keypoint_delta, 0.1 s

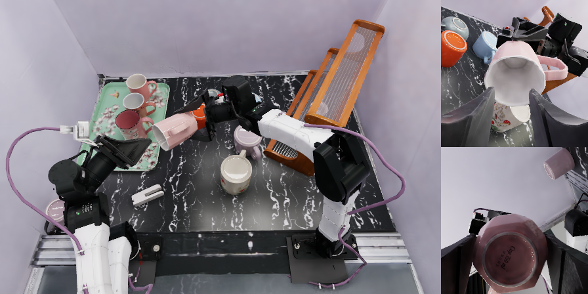R -110 606 435, -95 31 3, 25 83 -50, 76. L -212 567 351, 54 -8 84, 56 -71 -43, 39. Camera 852, -1 86 51, 100 1 0

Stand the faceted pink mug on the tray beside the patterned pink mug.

R503472501507509465481448514 L500495501498495502492501505
